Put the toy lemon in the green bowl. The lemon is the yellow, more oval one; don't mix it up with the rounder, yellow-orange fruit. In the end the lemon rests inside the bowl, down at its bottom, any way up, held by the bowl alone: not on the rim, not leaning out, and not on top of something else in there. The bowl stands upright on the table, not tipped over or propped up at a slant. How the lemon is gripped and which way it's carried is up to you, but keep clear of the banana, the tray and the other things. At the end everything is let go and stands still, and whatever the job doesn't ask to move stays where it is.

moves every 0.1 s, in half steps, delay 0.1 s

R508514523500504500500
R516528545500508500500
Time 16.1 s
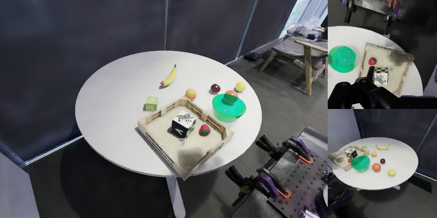C546 R572532323498600493441494420088e662475249

R525540570502514499500
R531548587502516499500
R534552594504516499500
R526538572504510499500
R526538572504510499500
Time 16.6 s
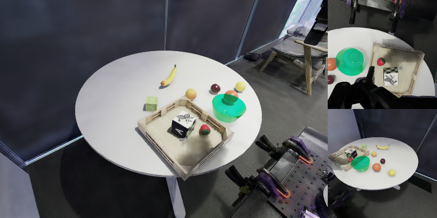C546 R576540335498600493433494426088e659473251

R526540573504510499500
R530544585504512499500
R526536567504508499500
R527538571502510499500
R529540575504510499500
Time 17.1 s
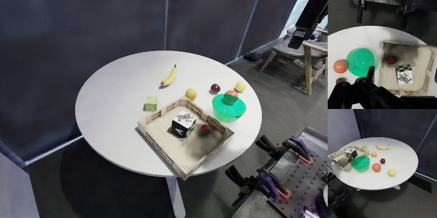C546 R580547346498600494428494431088e654470255

R532546584504512499500
R527536569504508499500
R527540571504508499500
R529542575504510499500
R532546584504512499500
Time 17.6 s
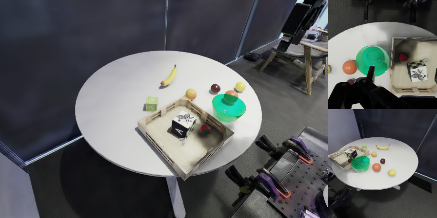C546 R584554358497600495422495437088e649467261

R528536566503508497500
R529538570503508497500
R528538577503510497500
R532542589504512499500
R526530573503508497500
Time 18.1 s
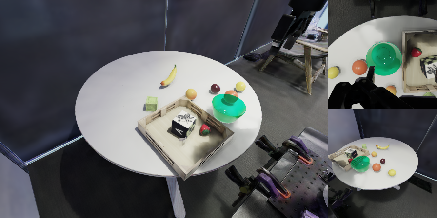C546 R588562368497600496418495443088e645465267

R528534577503510497500
R527536582503510497500
R530542591503512497500
R527532575501508497500
R526536580501510497500
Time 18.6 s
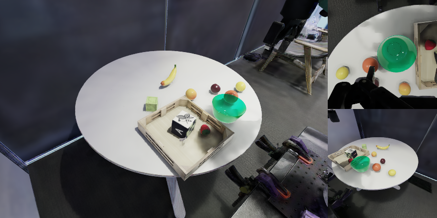C546 R593570380498600496413496450088e638464278

R525538582503510497500
R528544590503512497500
R522534573501510497500
R523538577502510499500
R521540582502512499500
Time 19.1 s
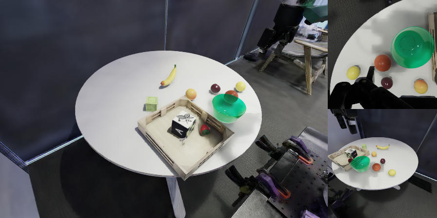C546 R598577390499600497411498455088e633464287

R523546589503514501500
R517536572501512502500
R519540576501512502500
R520544580501512502500
R523550587503512501500
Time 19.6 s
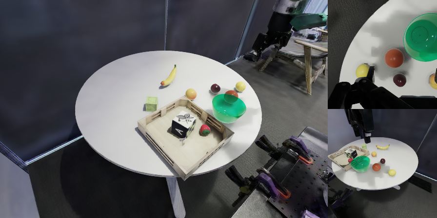C546 R601585401499600498407499463088e628466298

R520540574503510501500
R521544575502510499500
R519548578501510502500
R522552586503512501500
R519542572503510501500
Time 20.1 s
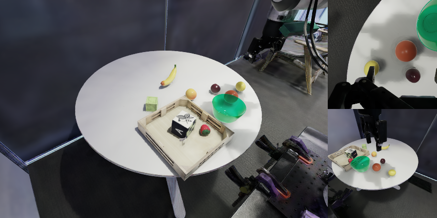C546 R605594412500600498404499471088e623470309

R521548575502510499500
R519552578503512501500
R521558584503514501500
R519546570503510501500
R520554569503510501500
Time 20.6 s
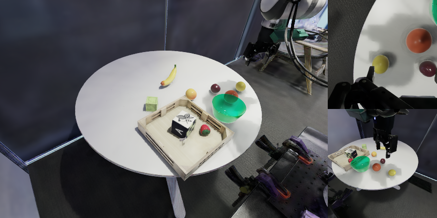C546 R609604422500600498402500478088e619477320

R519558572503512501500
R518562574503512501500
R515552565503510501500
R509552556503508501500
R504546547503506501500
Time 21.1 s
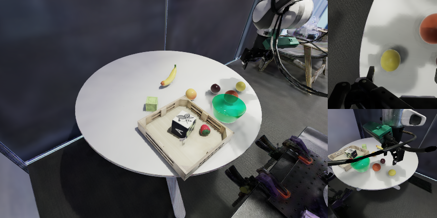C546 R613615431501600498401501485088e616485330

R501542540
R500536536
R499530532
R500524530
R499520528
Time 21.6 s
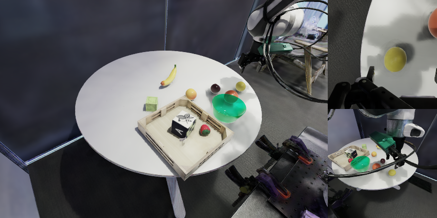C546 R614621433502600498401502486088e614489335

R499518526
R499518526504502505500
R498518524
R499512522
R499508520
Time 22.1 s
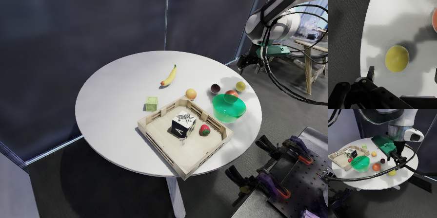C546 R614625435502600499401501487088e614492337

R498502518
R496498518
R495498517
R497498516
R498500513
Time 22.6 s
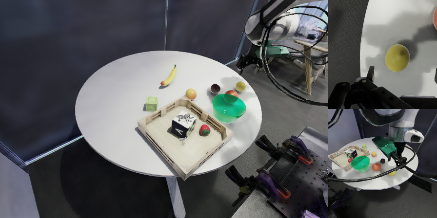C546 R614625436501600499401501487088e614492338

R501502508
R499502504
hold
hold
hold
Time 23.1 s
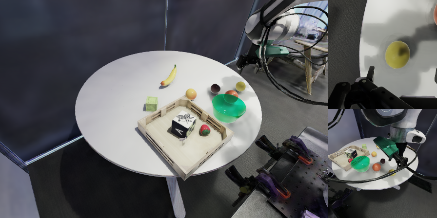C546 R614625437500600500401500487088e615494339

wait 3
R501528502
R502558506
R503574508
R503584508
R501578510
R501566510
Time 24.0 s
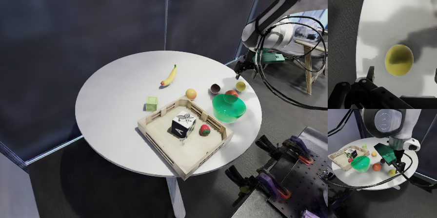C546 R614637437500600500401500487088e614499343

R500552511
R499538509
R499528509
R500522506
R500518506
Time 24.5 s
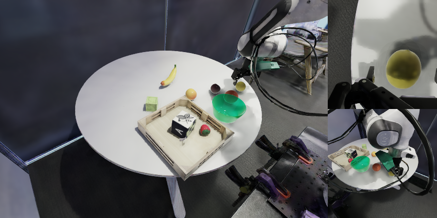C546 R614644438500600500401500487088e613504346

R499518504
R499520504
R499522504
R501518504
R501512504
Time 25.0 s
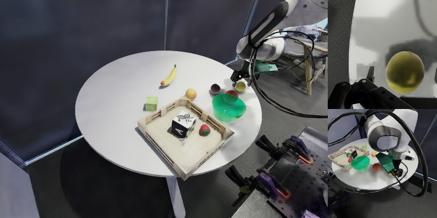C546 R614647438500600500401500487088e613506347

R501506504
hold
hold
hold
hold
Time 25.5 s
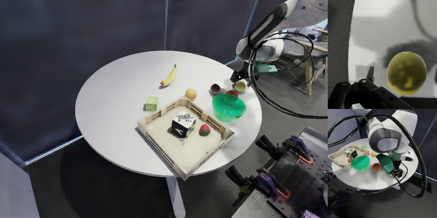C546 R614648438500600500401500487088e613507348

hold
hold
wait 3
R500498500499500498460
R500500500499500498460
R499500498499500498460
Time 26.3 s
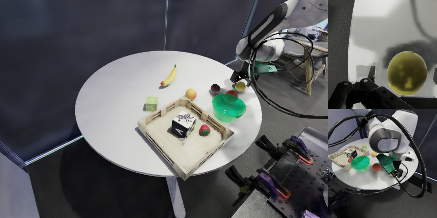C546 R614648438500600500401500487076e614507348

R499500498497500499460
R499500498497500499460
R499500498497500499460
R501500496497500499460
R501500496497500499460
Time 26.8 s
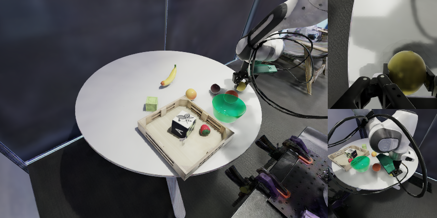C546 R614648439500600500401500487051e614507348

R501500496497500499460
R501500496
hold
hold
hold
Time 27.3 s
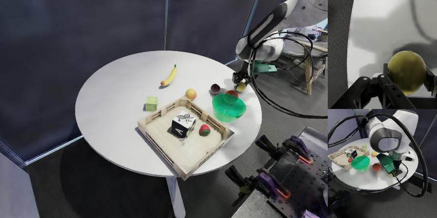C546 R613648438499600499401499487051e613507348

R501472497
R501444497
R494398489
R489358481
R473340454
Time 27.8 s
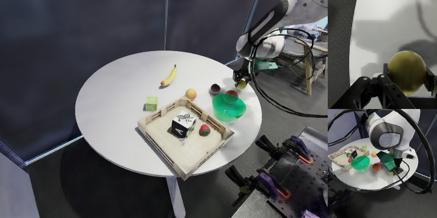C546 R612638440500600499401500486045e613501344

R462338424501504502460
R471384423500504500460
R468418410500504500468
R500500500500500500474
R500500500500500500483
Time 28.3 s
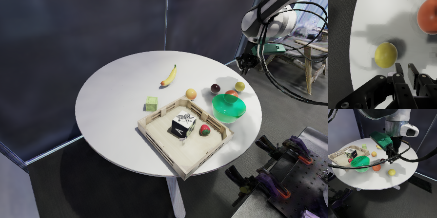C546 R606621433500600499401500486004e612491335

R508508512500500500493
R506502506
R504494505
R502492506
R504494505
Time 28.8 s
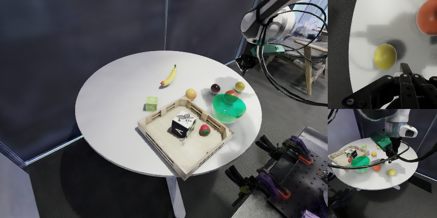C546 R606622434500600499401500486000e612491336

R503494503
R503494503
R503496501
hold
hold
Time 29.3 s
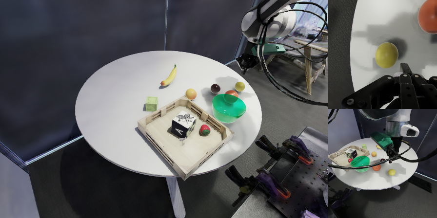C546 R607622435500600499401500486000e613491336

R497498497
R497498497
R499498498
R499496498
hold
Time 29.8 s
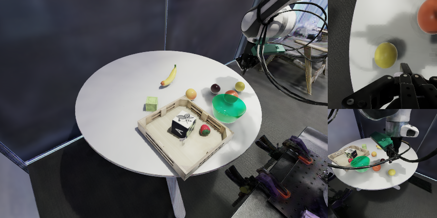C546 R607622435500600499401500486000e613491336

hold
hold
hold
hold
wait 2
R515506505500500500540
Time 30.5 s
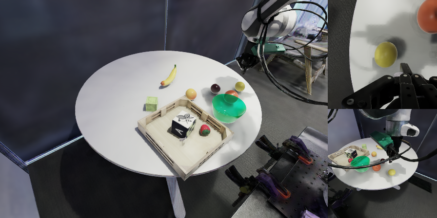C546 R607621435500600499401500486000e613491336

R527510511500500500540
R533524516500500500540
R535536520500502500540
R524552519500502500540
R514564521502500499540
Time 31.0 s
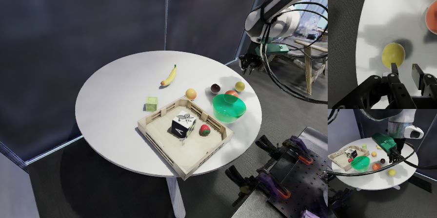C546 R613624435500600498401500486042e615492338

R502572523504500499540
R499574526504500501540
R495574527504502501533
R497572527507502502524
R497572529507502502515
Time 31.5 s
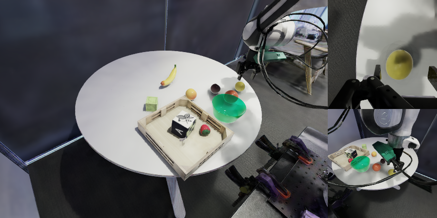C546 R614633434501600497401501485081e614497341

R497570527507502502507
R497556527505502502500
R495550527505502502500
R495544527505502502500
R494542525507502502500
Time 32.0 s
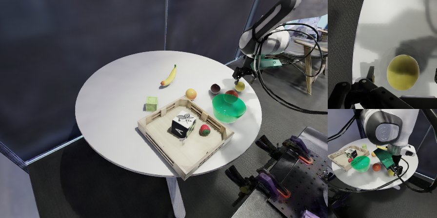C546 R614641435501600497401501485088e614501344

R496542525507502502500
R495536523507504502500
R495534523505504502500
R495534523506504504500
R495536523506502504500
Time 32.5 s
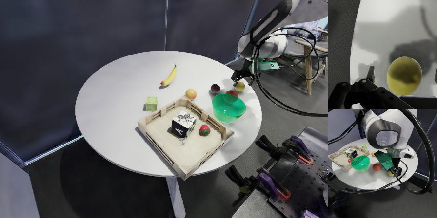C546 R613645435501600497401501485088e614504346

R497534522507502502500
R497530522507502502500
R497524522507502502500
R495520523505502502500
R497518520505502502500
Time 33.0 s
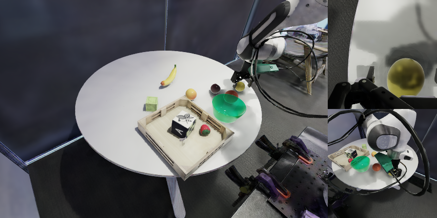C546 R613647435501600498401500485088e614506347

R497518520505502502500
R498518518
R500514513
R500508506
hold
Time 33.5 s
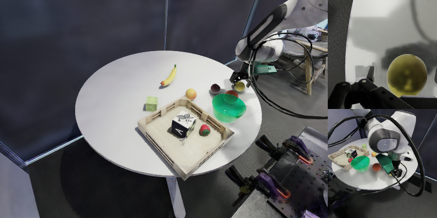C546 R613649438500600500401500486088e613507348

R501496502
R500494500
R501494497
R502496495
R502496495
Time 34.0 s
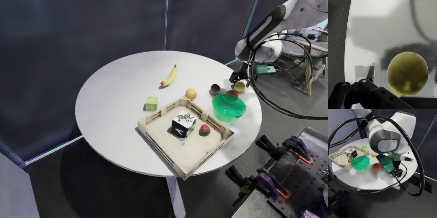C546 R613649438500600500401500486088e613508348

R502496495
R502496495
R502496495
R501496496
R500496494
R500496494
R500496494
R500496494
R500498494
R500498494
R500498494
R499498496
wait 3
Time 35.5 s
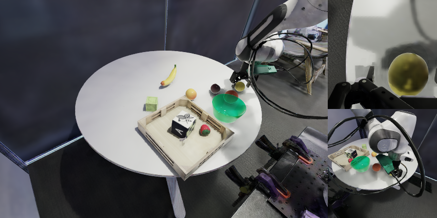C546 R613649438500600500401500486088e613507348

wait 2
R498502501500500500460
R500502500500500500460
R500502500500500500460
R500502500500500500460
R500502500500500500460
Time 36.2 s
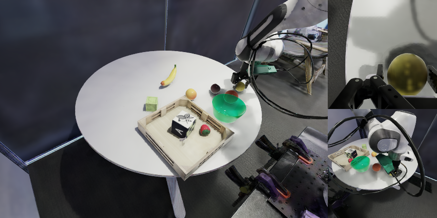C546 R613649438500600500401500486054e613507348

R500502500500500500460
R500502500500500500460
R500502500500500500460
R500502500500500500460
R500502500500500500460
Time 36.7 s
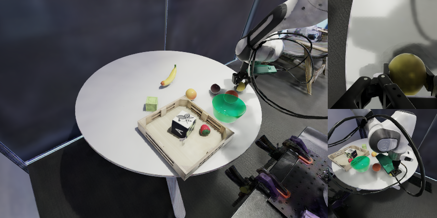C546 R613648438500600500401500486050e613506347

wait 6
R500474500
R499446498
R495402491
R489362481
R476344457
R464342434
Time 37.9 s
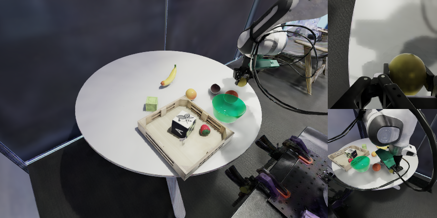C546 R611636438499600500401499485050e613499342

R457374415
R454406406501504496490
R457432403501506496490
R474456427501506496490
R474466433502506495490
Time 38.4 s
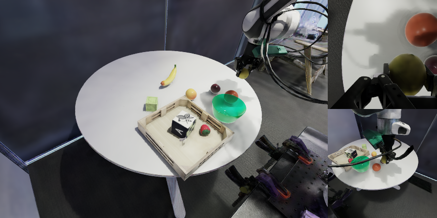C546 R601619423498600498401498484050e613485329

R473472435502506495490
R464474430505504496490
R470476447507504495490
R468478446508504497490
R465482443508506497490
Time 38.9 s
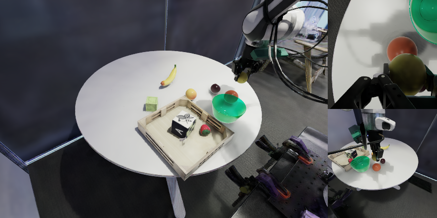C546 R593617410499600496401498484050e612478320

R459484434508506497490
R467484450508504497490
R462488448508504497490
R460492446508504499490
R456496443508504499490
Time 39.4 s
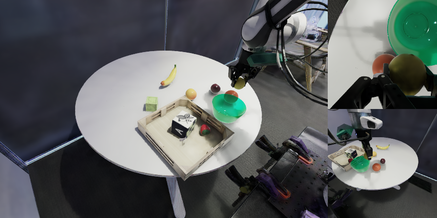C546 R587617399500600496401499484050e612475315

R462496452508504499490
R466500459508504499490
R472500470508504499490
R477502476508506499490
R479502482508506499490
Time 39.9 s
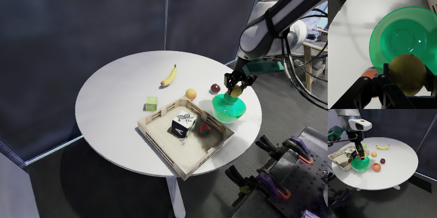C546 R580620389500600496401500484050e611474311

R481500488508504499490
R482498492508504499490
R483496495509504501490
R482494498509504501490
R482494498507504502490
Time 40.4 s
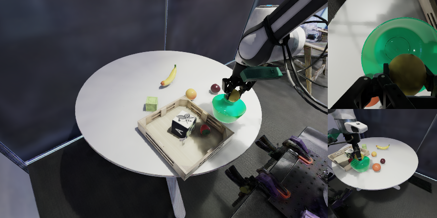C546 R578622385500600497401500484050e610474311

R482494498506504500490
R486492503507504502490
R487490507509504501490
R491488510509504501490
R491488512507504502490
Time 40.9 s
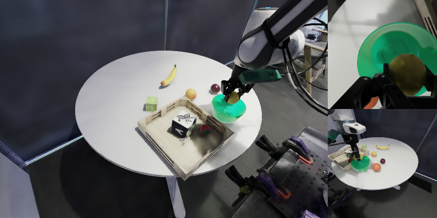C546 R577623383501600497401500484050e610474310

R491488512506504500490
R491486512506504500490
R493488511506504500490
R494490506
R497496503
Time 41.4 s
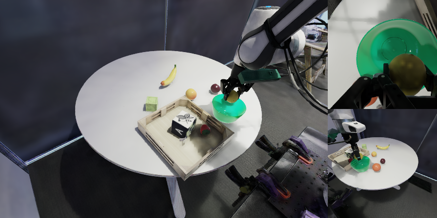C546 R576621384500600500401500486050e610473310

hold
hold
hold
hold
hold
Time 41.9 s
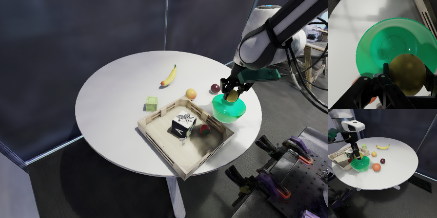C546 R576621384500600500401500486050e609474310

hold
R503530501
R507560502
R509584501
R510600503
R506598506
R506588511
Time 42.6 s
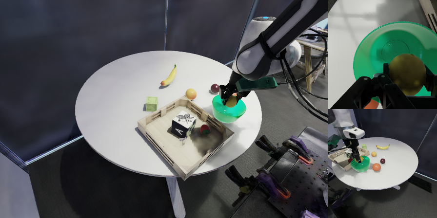C546 R577632383501600501401501487050e606477314

R503572514
R499558520
R497546520
R497538520
R496536518
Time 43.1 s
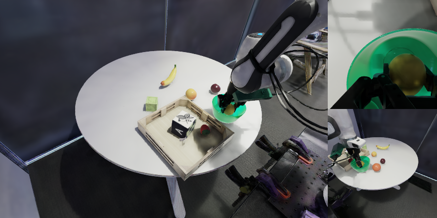C546 R578641382502600501401502487050e602483320

R498534518
R497534516
R497534516
R499532515
R499528515
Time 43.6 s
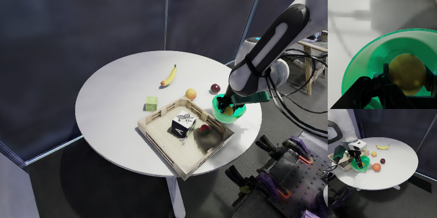C546 R578644382502600501401502487050e601485323

R499522515
R497518516
R497514516
R497514516
R500514513
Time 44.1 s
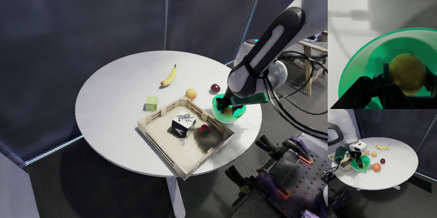C546 R578646384501600501401501487050e600486324

R501512508
R501508502
R497502499
R497498497
R499496496
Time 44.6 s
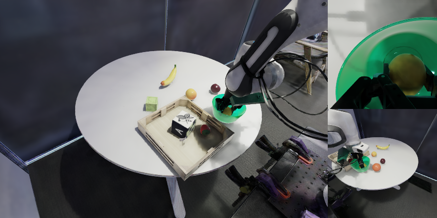C546 R577647385500600500401500486050e600488326

R501496496
R501496497
R501496497
R501496497
R501496497
R501496497
R501496497
R501496497
R501496497
R501496497
R501496497
R501496497
R501496497
